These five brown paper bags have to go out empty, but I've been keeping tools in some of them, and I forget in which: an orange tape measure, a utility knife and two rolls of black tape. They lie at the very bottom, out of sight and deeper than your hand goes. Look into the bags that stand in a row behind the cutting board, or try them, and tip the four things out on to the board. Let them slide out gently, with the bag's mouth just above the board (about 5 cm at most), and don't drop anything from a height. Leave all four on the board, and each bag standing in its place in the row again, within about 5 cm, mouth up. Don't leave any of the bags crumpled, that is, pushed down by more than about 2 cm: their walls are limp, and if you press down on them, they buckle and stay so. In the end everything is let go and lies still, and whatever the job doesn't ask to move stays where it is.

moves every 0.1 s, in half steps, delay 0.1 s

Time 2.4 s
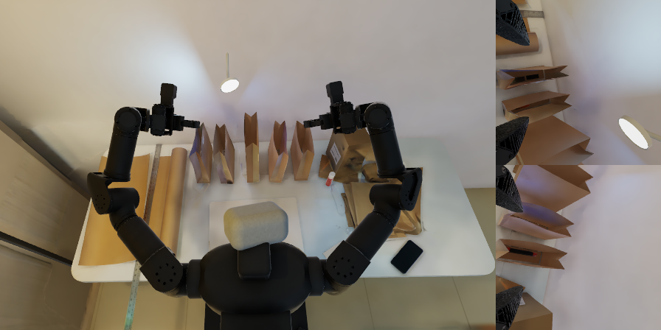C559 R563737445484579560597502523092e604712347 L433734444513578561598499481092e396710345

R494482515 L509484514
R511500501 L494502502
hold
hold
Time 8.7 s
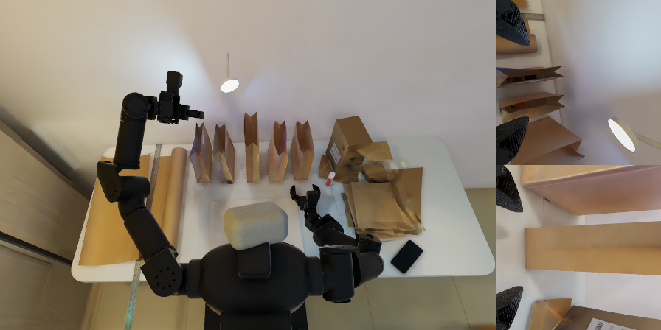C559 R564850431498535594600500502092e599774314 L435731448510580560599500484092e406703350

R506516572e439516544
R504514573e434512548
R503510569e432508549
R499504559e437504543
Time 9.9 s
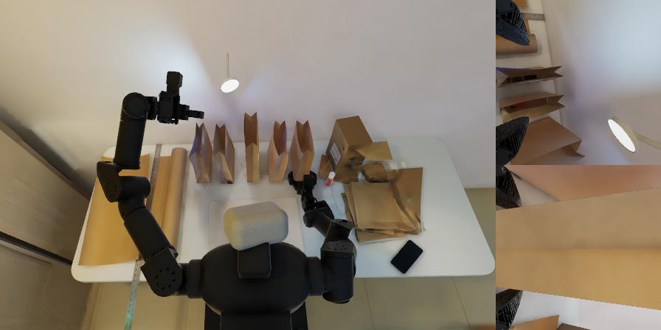C559 R564855453498535594600500502092e576777329 L435731448510580560599500484092e406703350

hold
hold
hold
R501500502500500500460
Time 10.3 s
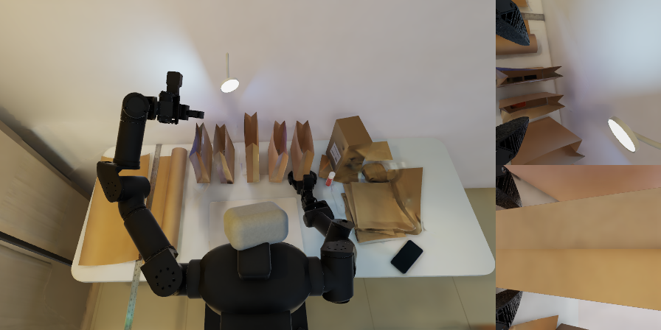C559 R563854454498534594600500502092e576777330 L435731448510580560599500484092e406703350

R501500502500500500460
R500500500500500500460
R500500500500500500460
R500500500500500500460
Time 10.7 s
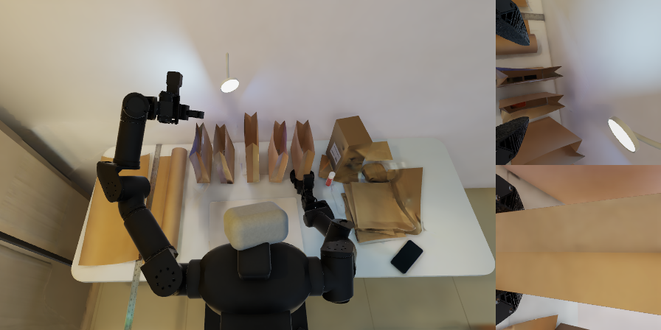C559 R564854454498534594600500502069e576777330 L435731448510580560599500484092e406703350

R500500500500500500460
R500500500500500500460
R500488487
R500476475
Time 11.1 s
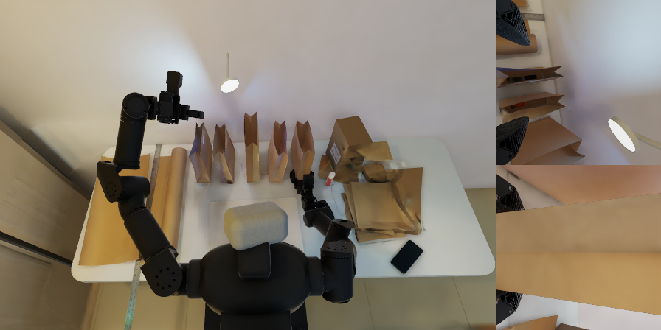C559 R564854453499534594600500501069e578776329 L435731448510580560599500484092e406703350

R497460444
R495450417
R493448405
R492448403
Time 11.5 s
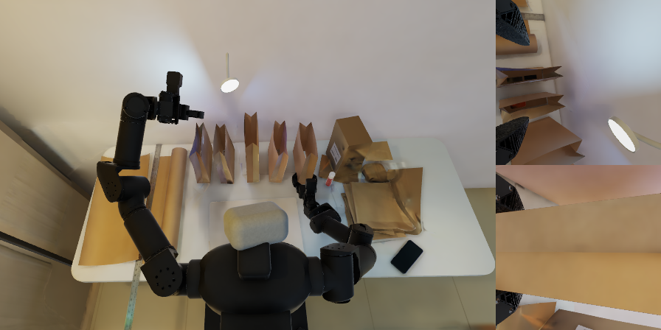C559 R565845442500534594600500500069e596772320 L435731448510580560599500484092e406703350

R492446403
R495446405
R495446405
R495446406
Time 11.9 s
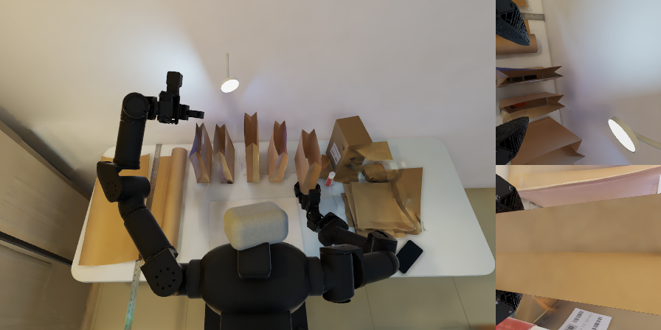C559 R565834422499534594600500501069e612763310 L435731448510580560599500484092e406703350

R495446406
R497446406
R496446404
R496448404
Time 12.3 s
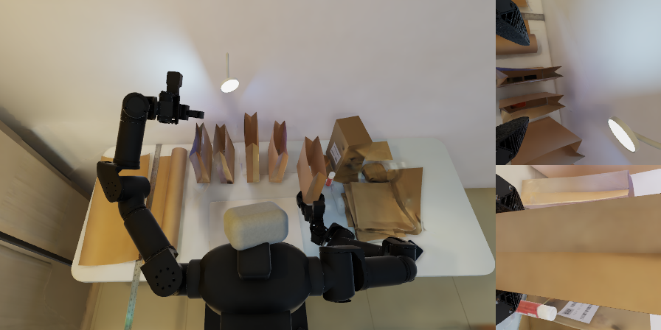C559 R565823404499534594600500501069e622753302 L435731448510580560599500484092e406703350

R495470442
R496494482
R499498498
hold
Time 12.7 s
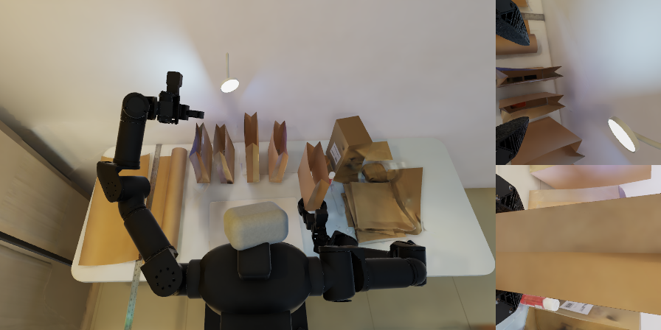C559 R565818394498534594600500502069e626747299 L435731448510580560599500484092e406703350

R509500497501496485490
R518502492502494468490
R525502492501494461490
R521500493501494461490
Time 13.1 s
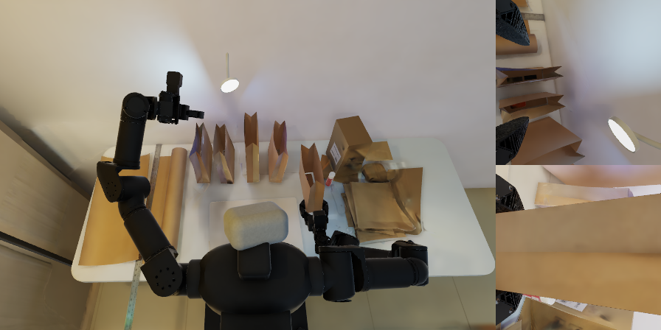C559 R568818393501534594599485505069e626745299 L435731448510580560599500484092e406703350

R523500492503494461490
R520498491504494463490
R520500491504494463490
R518500492504494463490
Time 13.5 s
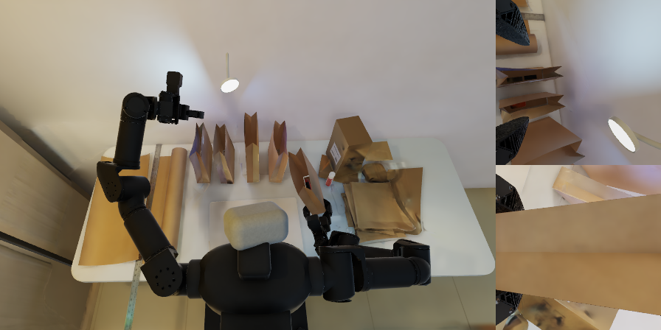C559 R572819391507532595590457508069e627743299 L435731448510580560599500484092e406703350

R520502491504494463490
R520500491506494462490
R522500490506494462490
R520502491507494464490
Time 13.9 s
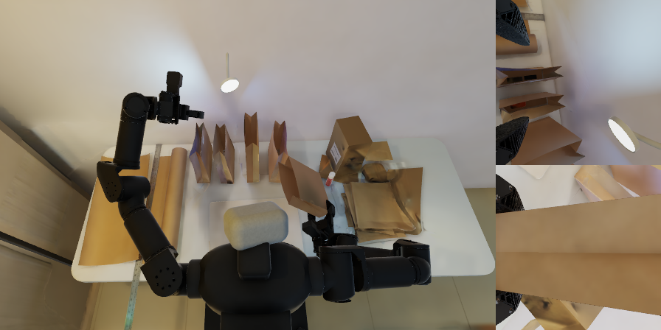C559 R577820389511526596573433510069e627743299 L435731448510580560599500484092e406703350

R518502492507494464490
R520504491506494462490
R520502491506494462490
R522502490508494461490
